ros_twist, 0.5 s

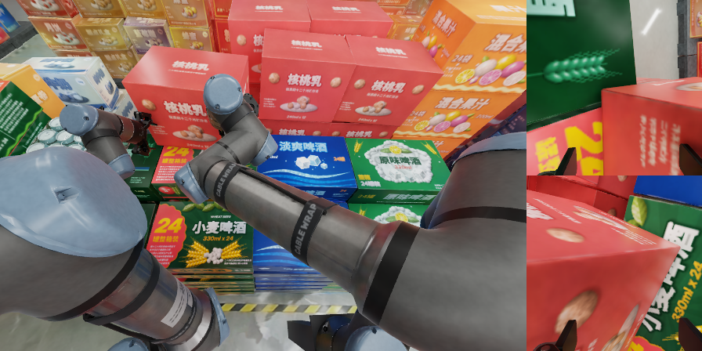R 627 100 1181, 58 16 -80, -77 -22 -61, 88. L 668 373 1091, 60 -9 -80, 79 -12 61, 87. Camera 90 -10 1671, 56 -4 -83, -4 -100 2

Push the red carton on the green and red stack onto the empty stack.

right_twist: {linear: {x: 0.010, y: -0.003, z: 0.000}, angular: {x: 0.00, y: 0.00, z: -0.01}}
right_gripper: {position: 0.088}
left_twist: {linear: {x: 0.009, y: -0.003, z: -0.001}, angular: {x: 0.00, y: 0.00, z: 0.00}}
left_gripper: {position: 0.088}
